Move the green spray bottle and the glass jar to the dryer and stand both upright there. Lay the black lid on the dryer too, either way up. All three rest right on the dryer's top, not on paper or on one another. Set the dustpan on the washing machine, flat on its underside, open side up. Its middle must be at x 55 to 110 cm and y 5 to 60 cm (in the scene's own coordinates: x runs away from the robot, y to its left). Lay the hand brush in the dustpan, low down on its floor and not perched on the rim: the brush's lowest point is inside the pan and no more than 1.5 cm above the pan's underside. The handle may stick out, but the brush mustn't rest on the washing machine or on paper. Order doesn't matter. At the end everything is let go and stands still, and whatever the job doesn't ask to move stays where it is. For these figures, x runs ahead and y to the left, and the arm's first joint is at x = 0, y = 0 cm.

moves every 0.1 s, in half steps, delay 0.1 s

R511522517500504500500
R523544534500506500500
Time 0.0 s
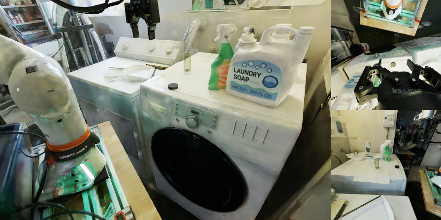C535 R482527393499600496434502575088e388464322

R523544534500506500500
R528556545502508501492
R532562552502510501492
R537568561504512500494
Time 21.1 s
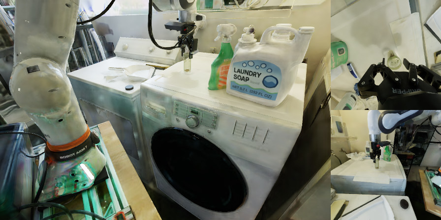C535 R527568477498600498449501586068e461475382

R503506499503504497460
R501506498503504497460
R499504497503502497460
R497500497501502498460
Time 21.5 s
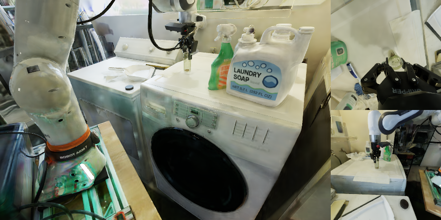C535 R528569478499600500450500587047e461475381

R496500494500500500460
R496500494500500500460
R495500496
R495500496
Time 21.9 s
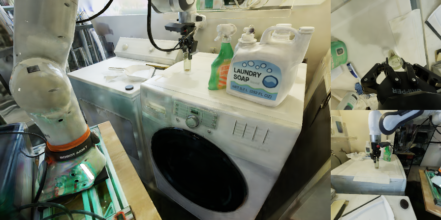C535 R528569477500600500451500587047e460474381

R497500497
hold
R498480499
R497458501
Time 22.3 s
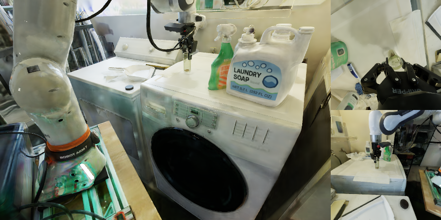C535 R527569477501600500451500587047e459473381

R497434501
R497414501
R497424501
R499444504
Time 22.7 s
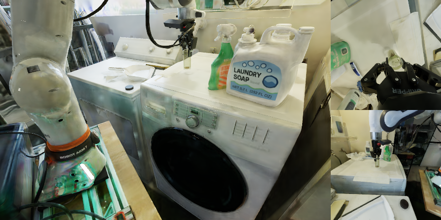C535 R527563476501600500451500587047e458472380

R500466506
R502480507
R502484507
R503486510
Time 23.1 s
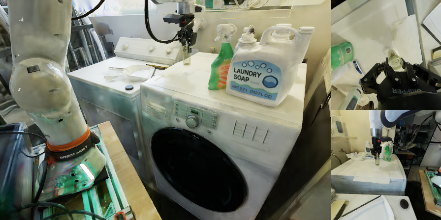C535 R527559476501600500451501587047e457471379

R505492510
R505498508
R504504506
R502506505
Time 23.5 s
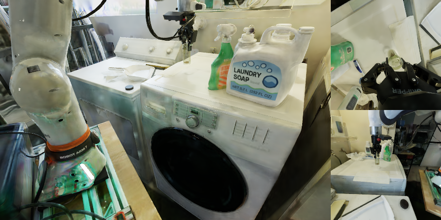C535 R527557477500600500451500587047e458472379

R501504503
hold
hold
R499496497
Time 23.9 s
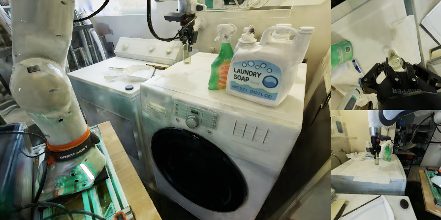C535 R527558477500600500450500587047e458472380

R497498497
R497498497
R497498497
R497498497
R497498497
R497498497
R470488500
R443478504
R417480505
R401488504
R394498499
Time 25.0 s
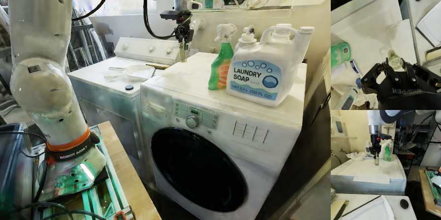C535 R520555480499600501449499586047e456471380

R421504494499506497490
R426508494500506496490
R426512498501506496490
R416514503503506497490
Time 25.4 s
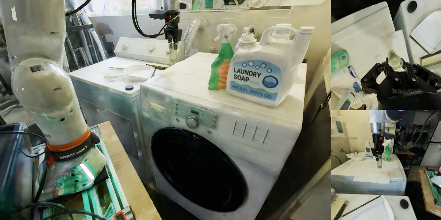C535 R507555481498600498448501586047e450467378

R433512503504506495490
R430512504504506495490
R426512504504506495490
R415512505506506496490
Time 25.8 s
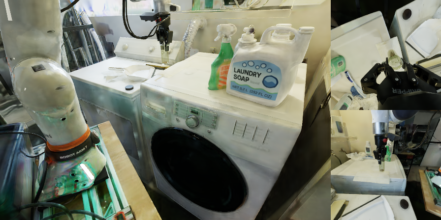C535 R495556482498600498448501586047e446465377

R432510505506506496490
R430510504506506496490
R428510505504506495490
R416512507504506495490
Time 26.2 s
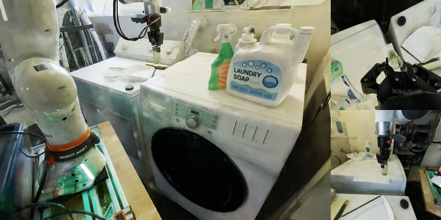C535 R483557483498600498448501586047e441463375

R434510505506506496490
R431512506506506496490
R430514506506506496490
R418518508506506496490
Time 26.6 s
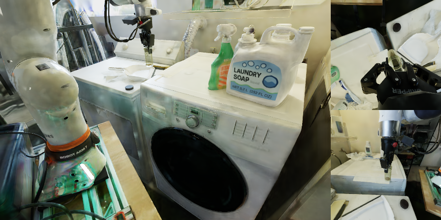C535 R472559484499600498448501586047e438462375

R435516508506506496490
R440532506505506498490
R447548506505506498490
R442564506505506498490
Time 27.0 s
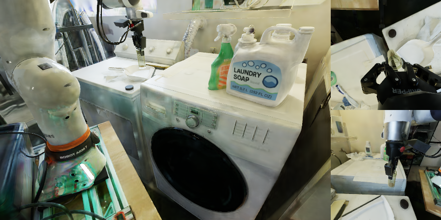C535 R461561486499600498449501586047e435461375

R457554507505506498490
R465566508506504496490
R479574511506504496490
R485582512504504495490
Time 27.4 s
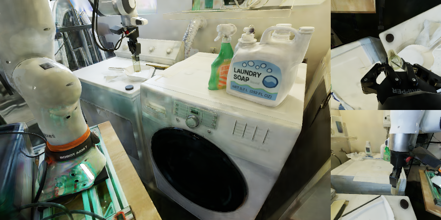C535 R453569485498600498449501586047e435461376

R489580511504504495490
R493572512504504495490
R498560512506504496490
R502548511506504496490
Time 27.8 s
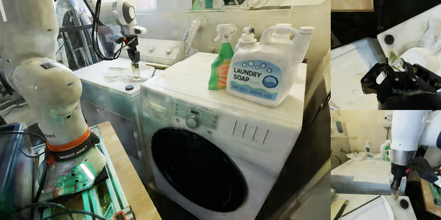C535 R451579485498600498450501586047e436463379

R504540512506502496490
R505534510504502495490
R505532510504502495490
R505530510504504495490
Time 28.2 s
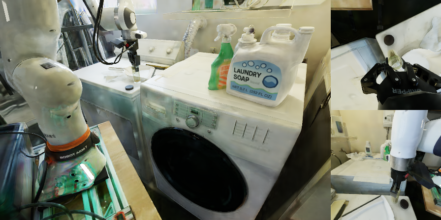C535 R450584486498600498449501586047e438464380

R505532510506504496490
R505528510506504496490
R505524508504502495490
R505518508504502495490
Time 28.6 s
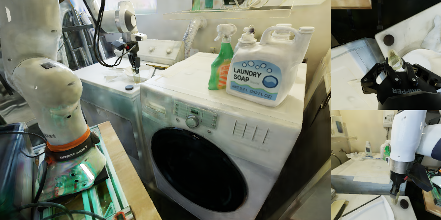C535 R450587486498600498450501586047e438465382

R505514510504502495490
R505510510506502496490
R505510510506504496490
R504510508503502497490
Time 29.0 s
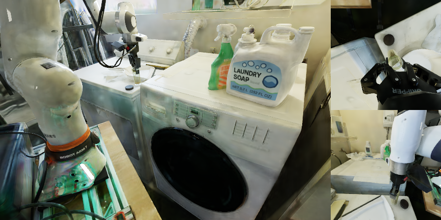C535 R450587486499600499450500586047e439465382

R501508503501502496521
R501504503501500498521
R500502500500500500521
R501500498500500500514
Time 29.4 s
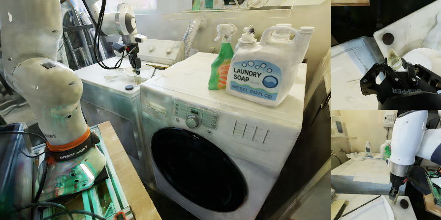C535 R451588487500600500450500587058e439466383

R501500498500500500505
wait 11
R503468497
R506438496
R520396486
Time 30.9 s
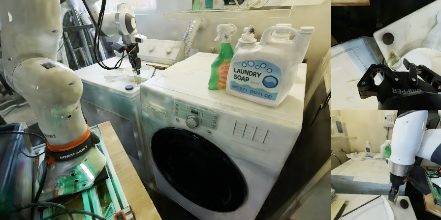C535 R451588487501600500451500587068e438465382

R533362474497502501500
R557352455497502503500
R574354444497502503500
R592376432496504505500
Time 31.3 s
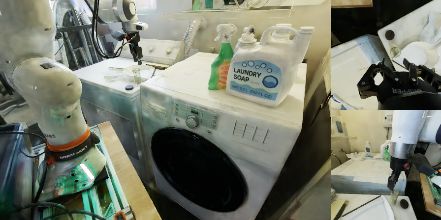C535 R457571485502600502453500588068e434461375

R601396424496504505500
R592420430495502507500
R579436438495502507500
R567444446497500507500
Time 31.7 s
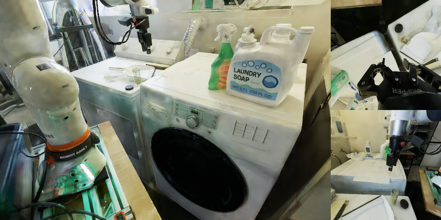C535 R473556475503600501456500590068e431457366

R542458462497498507500
R544458463497498507500
R546454462497500507500
R557450457497500507500
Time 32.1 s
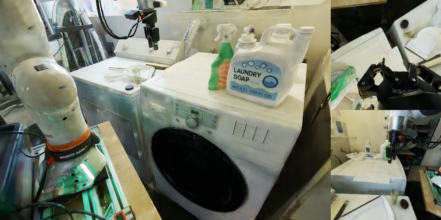C535 R483551469503600501458500591068e430456362

R546456464497500507500
R547454464497498507500
R548454462497498507500
R556448459499500508500
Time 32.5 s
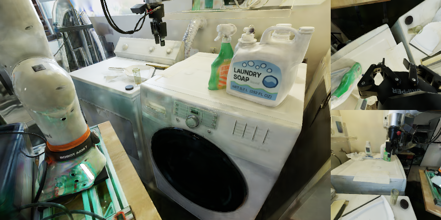C535 R493545463504600501460501591068e430456361

R545456465499500508500
R547454464499500508495
R549454465499498508495
R555450461499498508500
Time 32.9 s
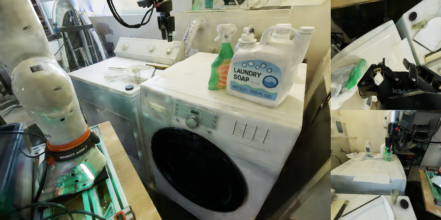C535 R502540457504600501462501592065e431456359

R544458467499498508500
R547456466499498508500
R549454467498500510500
R558450464498500510500
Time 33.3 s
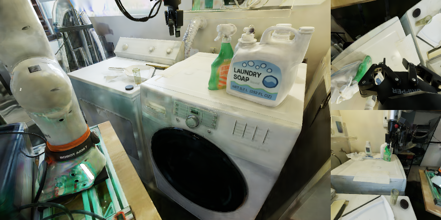C535 R511534451504600501463501593063e432456358

R548460473499498508500
R552462475499498508500
R557464474498498510500
R565458469498498510500
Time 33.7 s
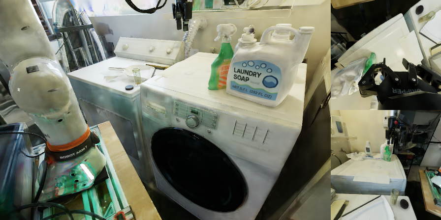C535 R519528445504600501465501594063e433456358

R556466476498498510500
R560464476499498508500
R560462476499498508500
R569458470499498508500
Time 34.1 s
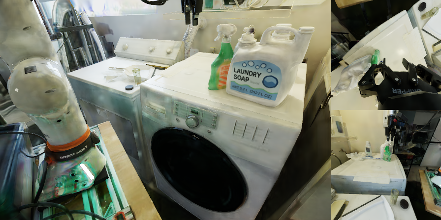C535 R528523440504600501467501594063e437456359

R556464476499498508500
R561464474499498508500
R563464474499498508500
R571460469499498508500
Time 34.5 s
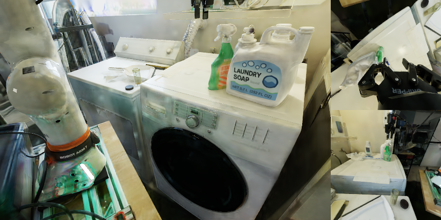C535 R537517434504600501469500595063e441458360

R560466476499498508500
R565472473499498508500
R567478474499498508500
R568482472499498508500
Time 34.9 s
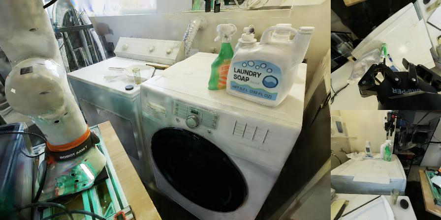C535 R546512429503600501471500596063e446460361

R565486473499498508500
R546490485499496508500
R533504493500496506500
R522516498500496506500
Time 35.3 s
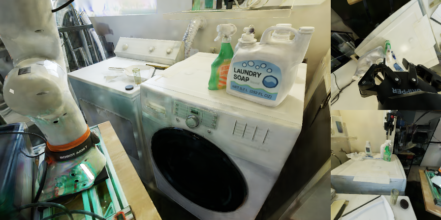C535 R555511424503600500472501596063e452462363

R517522496500496506500
R517522496500496506500
R518520496500496504500
R518518498500494504500
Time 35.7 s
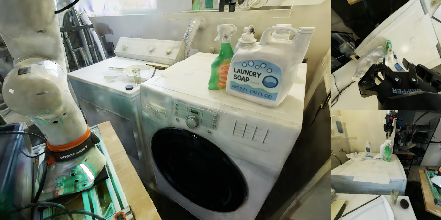C535 R557513423501600499473501596063e454463363

R518516498501494503500
R520518499501494503500
R517516500
R515512501
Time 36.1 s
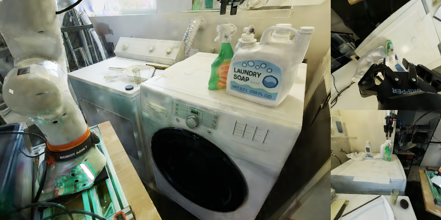C535 R558516422501600499473501596063e455464363

R512508502
R509504503
R509504503
R509504503
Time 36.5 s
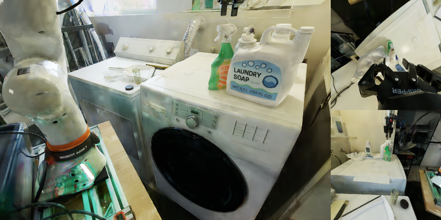C535 R559516422500600499472501596063e456464364

R509502503
R507502505
R504500506
R500498506
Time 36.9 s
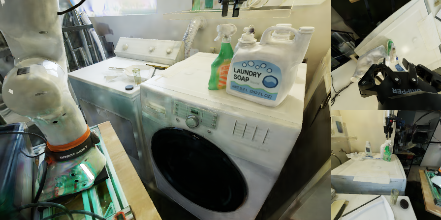C535 R560517422500600499471501596063e457464364

R498498506
R497498503
R496498500
R494500498
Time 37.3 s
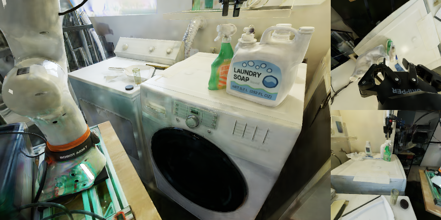C535 R561517423500600500470500595063e457465364

R494500498
R494500498
R494500498
R494500498
R496528494500498500500
R496556492500494500500
R498570493
R500572496
R499554497
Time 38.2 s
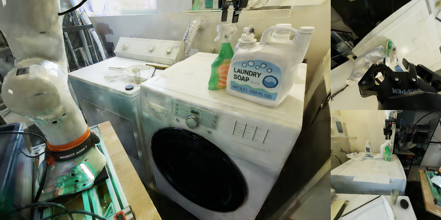C535 R560523422499600499469500595063e457465364

R497538497
R496524499
R497516497
R497510497
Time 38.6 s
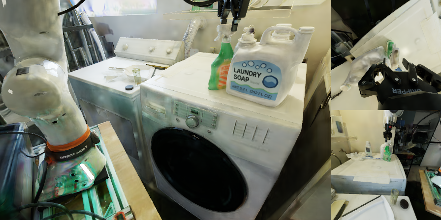C535 R561529422498600499468501595063e457465364

R497506497
R497502497
R494502498
R493502495501498496460
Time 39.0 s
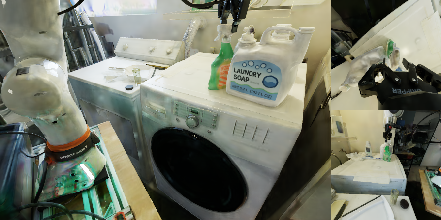C535 R561530422499600499468500595063e457465364

R493502495501500498460
R495500496500500500460
R498500499500500500460
R500500500500500500461
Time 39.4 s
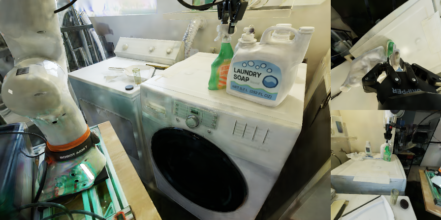C535 R560530422500600500468500595034e455463363

R502502501500500500471
R502502501500500500473
R502502501500500500473
R502502501500500500473
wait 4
R502480501
R502460501
R502436501
R502412501
